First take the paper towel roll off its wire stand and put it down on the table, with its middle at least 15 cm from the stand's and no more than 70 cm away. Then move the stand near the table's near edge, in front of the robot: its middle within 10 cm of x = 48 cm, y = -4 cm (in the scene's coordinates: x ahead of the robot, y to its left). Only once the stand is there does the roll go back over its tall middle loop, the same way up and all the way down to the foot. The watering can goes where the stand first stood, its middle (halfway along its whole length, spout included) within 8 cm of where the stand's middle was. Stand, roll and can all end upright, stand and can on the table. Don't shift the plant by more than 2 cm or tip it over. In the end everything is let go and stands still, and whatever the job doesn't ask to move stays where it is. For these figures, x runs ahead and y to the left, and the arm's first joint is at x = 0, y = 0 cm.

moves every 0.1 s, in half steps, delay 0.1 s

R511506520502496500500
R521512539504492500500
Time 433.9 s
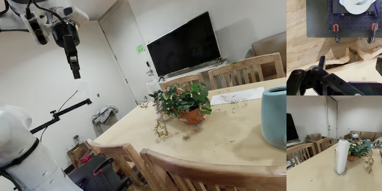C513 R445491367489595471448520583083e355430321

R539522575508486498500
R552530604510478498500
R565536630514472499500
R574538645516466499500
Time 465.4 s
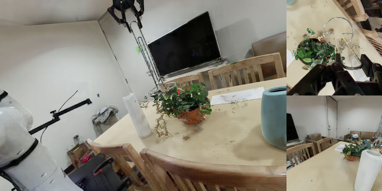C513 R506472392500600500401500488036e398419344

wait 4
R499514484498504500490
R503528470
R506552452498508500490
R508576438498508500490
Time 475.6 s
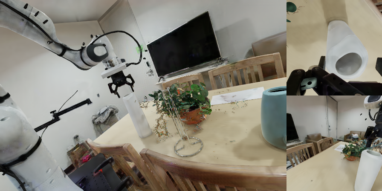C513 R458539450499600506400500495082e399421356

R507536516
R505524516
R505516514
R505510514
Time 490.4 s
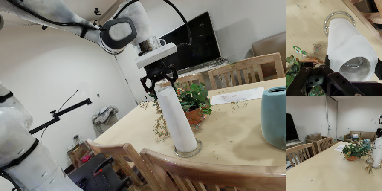C513 R509542388501600507400501497068e409421348

hold
hold
R498502496
R498502496
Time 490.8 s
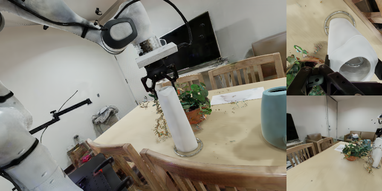C513 R509542389501600507400501497068e409421348

R498502496
R498502496498500502515
R498500496498500502515
R498500496498500502515
R498496498498500502510
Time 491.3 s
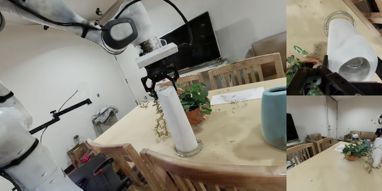C513 R509543388500600507400500497081e409421348

R498470500
R498444500
R504422496500502498500
R506404490500504498500
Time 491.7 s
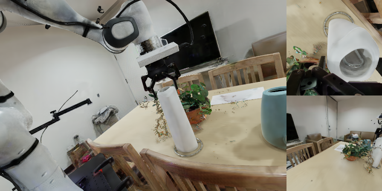C513 R510540389499600507400499496083e409421348

R523398471498512498500
R542398454498518498500
R571420431496528500500
R593442416494532500500
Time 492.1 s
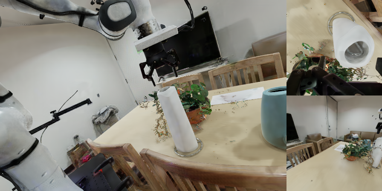C513 R515528386500600508400500500083e408421346

R612478404492538502500
R628508401492542502500
R634532403490544504500
R639546409492546504500
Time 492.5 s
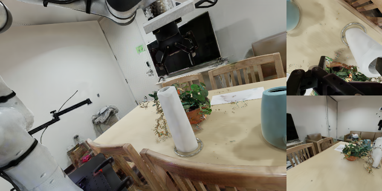C513 R532524369502600505402501518083e418424348

R639554415494546504500
R639556419496546504500
R639558417496542504500
R639560417496540504500
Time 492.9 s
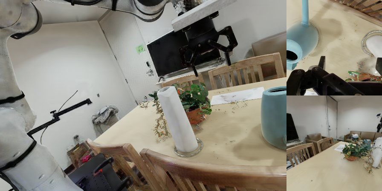C513 R551534355501600502407501537083e435434351

R631556423498538504500
R624552431498538504500
R604542444500532502500
R588532455500526502500
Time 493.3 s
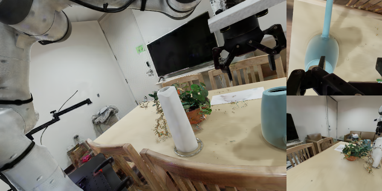C513 R566542344500600500413500549083e449445351

R565518470502520500500
R547506480502518500500
R530496491502514500500
R518488495502512500500
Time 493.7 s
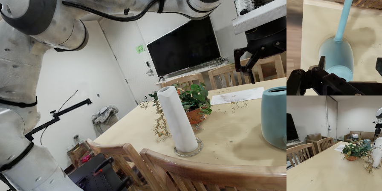C513 R575548339499600498416500554083e457455350

R512486498504512500500
R506486496504512500500
R504488496504510500500
R502490494504510500500
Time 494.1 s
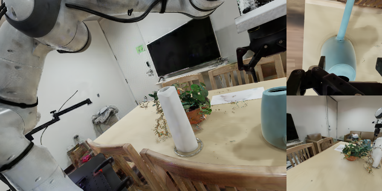C513 R576547340499600498417501555083e459457349

R502492496504508500500
R502494500504506500500
R500498504
R500500506
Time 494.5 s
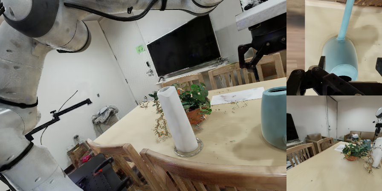C513 R576546338500600500419500559083e459457348

R498500506
R498500504
hold
hold
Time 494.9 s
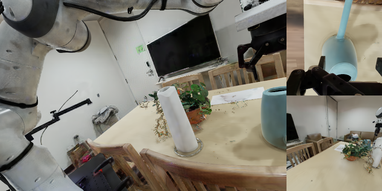C513 R576546339499600500419499559083e459457348

hold
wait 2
R492510490498500500470
R485522483498500500470
R477542473498500500473
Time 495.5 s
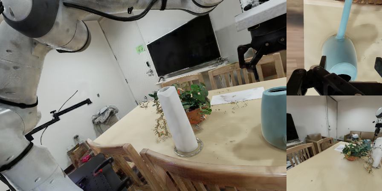C513 R576547339499600500419499559070e459457348

R473556467498500498483
R475566471498498498492
R479570477
R485568487
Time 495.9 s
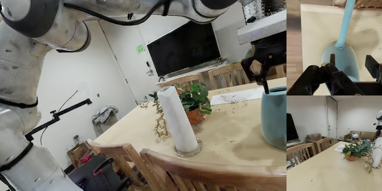C513 R573555335497600500421498561053e459457347

R494568492500494496500
R498572496500494496500
R500574498500494494500
R502590498502494494500
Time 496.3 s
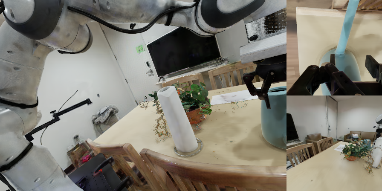C513 R571565334497600499421498561053e460459347

R504606498502494494500
R504604496502494496500
R504598496500494496500
R506576496500494496500
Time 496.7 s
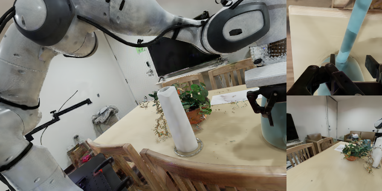C513 R570579334497600500421498561053e463464347

R510554498500494494500
R512532500502494494500
R514520497502494494500
R514510497502494494500
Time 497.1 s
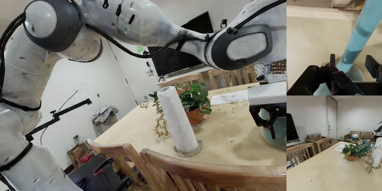C513 R570586334497600499421498561053e465468347

R514506497502494494500
R514506497502494494500
R512506498502492494500
R512506498500492496500
R508506498500494496500
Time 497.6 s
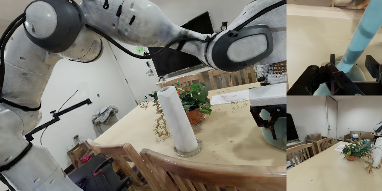C513 R571586334498600500420499560053e465468347

R506506498
R504504500
hold
hold
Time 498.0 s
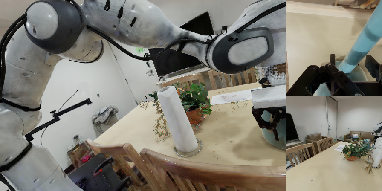C513 R572587334500600500419500559053e465469347

hold
hold
R500498500500500500460
R500498500500500500460
R500498500500500500460
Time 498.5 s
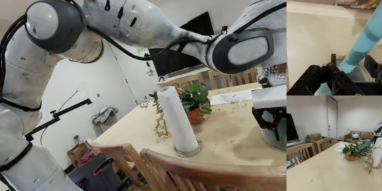C513 R572587334500600500419500559041e465469347

R498498500500500500460
R498498500500500500468
R498498500500500500476
R498498500500500500476
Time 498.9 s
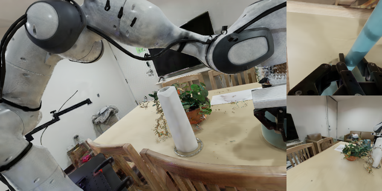C513 R572587334500600500419500559024e465468347

R498498500500500500476
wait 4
R498484502
R498468504
R493444522500502502490
R490420540
R477390571500504502490
R465366593500506504490
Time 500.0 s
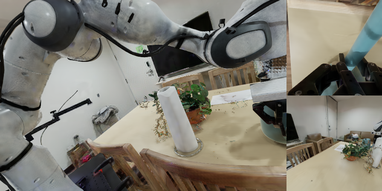C513 R573580338502600501418501558024e463465349

R454354608498510506490
R446350608496510506490
R442352604494512506490
R440358598494512506490
